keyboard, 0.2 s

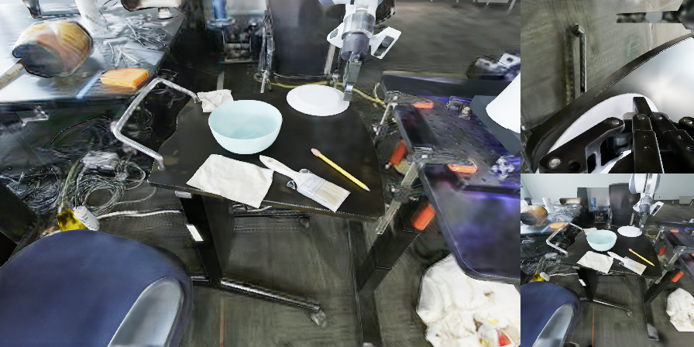R 254 361 688, -14 75 -65, -15 -66 -73, 0. Camera 386, -1 70 71, 100 1 0

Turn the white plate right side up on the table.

> f4
